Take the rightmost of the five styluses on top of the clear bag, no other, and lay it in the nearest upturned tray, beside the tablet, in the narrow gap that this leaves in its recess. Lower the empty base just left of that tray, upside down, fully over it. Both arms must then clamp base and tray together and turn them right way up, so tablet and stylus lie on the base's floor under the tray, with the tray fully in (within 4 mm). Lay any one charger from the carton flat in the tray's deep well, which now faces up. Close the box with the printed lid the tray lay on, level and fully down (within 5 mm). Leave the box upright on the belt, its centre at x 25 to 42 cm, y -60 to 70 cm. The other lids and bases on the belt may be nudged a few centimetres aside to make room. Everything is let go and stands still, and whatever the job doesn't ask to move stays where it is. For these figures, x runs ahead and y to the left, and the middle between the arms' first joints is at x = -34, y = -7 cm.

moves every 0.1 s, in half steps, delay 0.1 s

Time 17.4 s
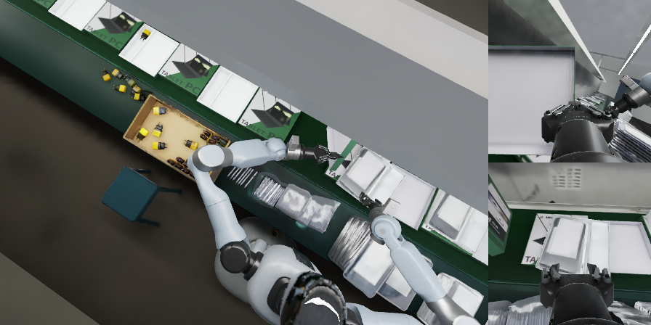C579 R644801267523586545589501454067e667717155 L611771309599499488488466407002e462723296

R506498498
R508498500
R508498500
R508498500
R506498500
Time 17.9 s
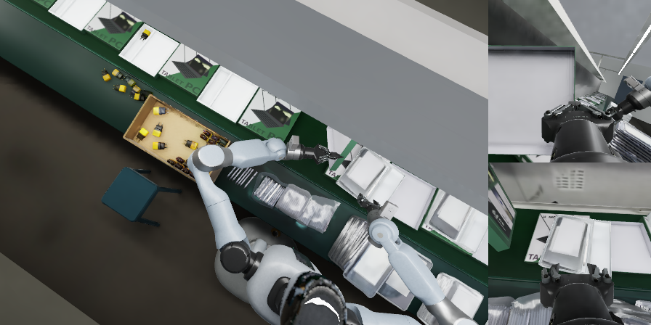C579 R645801267524586545588500453067e667717153 L611771309599499488488466407002e462723296

R506498500
R504498501
hold
hold
hold
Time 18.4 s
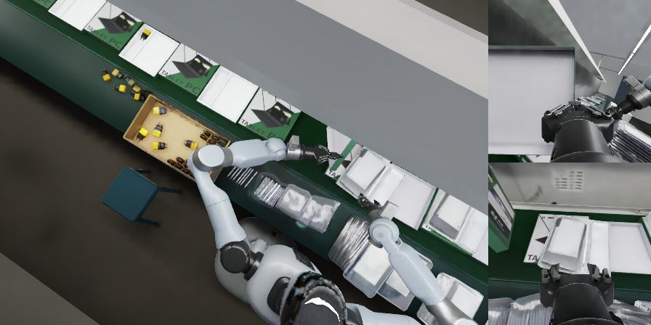C579 R645800268525585547589500453067e667717151 L611771309599499488488466407002e462723296

hold
R486480510515494496500
R472458520529490492500
R457454518533486491500
R455454519535484490500
R457456516533486491500
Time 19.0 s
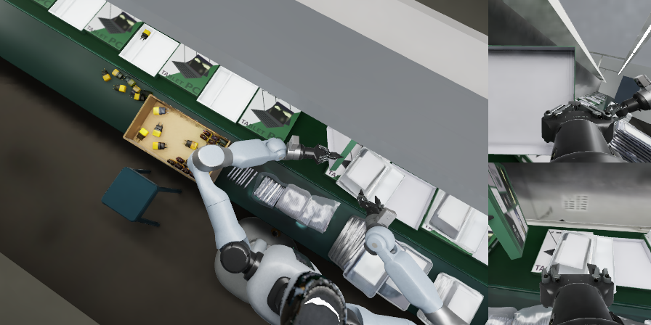C579 R640789273526568569592503462067e667719146 L611771309599499488488466407002e462723296

R457460516533486491500
R455458519533484491500
R459460516531486491500
R459456518533486491500
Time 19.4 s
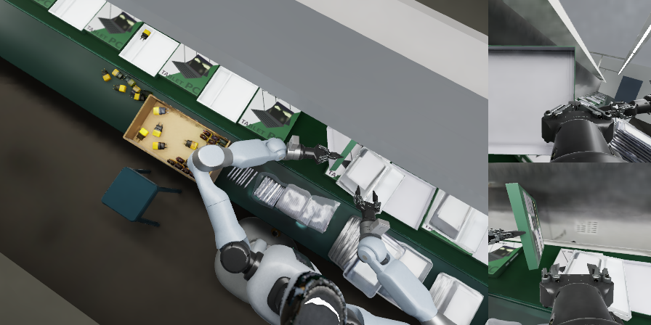C579 R634780277524549584595504470067e666722142 L611771309599499488488466407002e462723296

R459458518533486491500
R461462515533488491500
R461460517533486491500
R460462519528486490500
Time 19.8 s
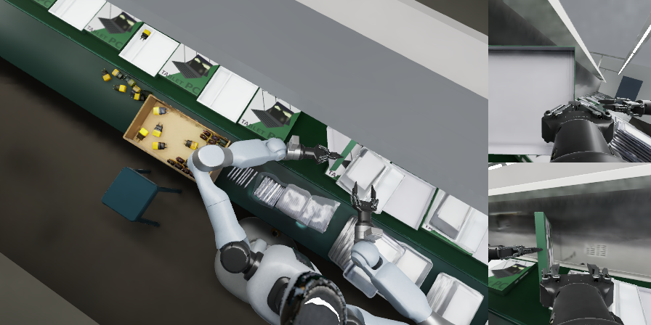C579 R626769281519524595598502480067e667725143 L611771309599499488488466407002e462723296

R463460523528488490500
R458460536523490494500
R457462545517494495500
R456456552512496497500
